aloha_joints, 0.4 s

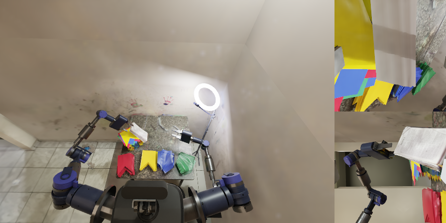R joints 109 -77 -81 -73 99 66 4, 554 -140 238, 34 94 -1, 0 -1 -100, 85. L joints 37 55 -55 -69 -86 81 -50, 618 293 207, 2 -65 -76, 32 -71 62, 84. Camera -96 -66 1356, 63 -1 -78, 1 -100 2
[0.641, 0.956, -0.966, -1.197, -1.499, 1.422, -0.875, 0.93, 1.908, -1.352, -1.420, -1.267, 1.721, 1.155, 0.069, 0.94]

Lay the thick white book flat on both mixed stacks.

[0.640, 0.964, -0.962, -1.192, -1.495, 1.421, -0.875, 0.94, 1.908, -1.352, -1.420, -1.267, 1.721, 1.155, 0.069, 0.93]
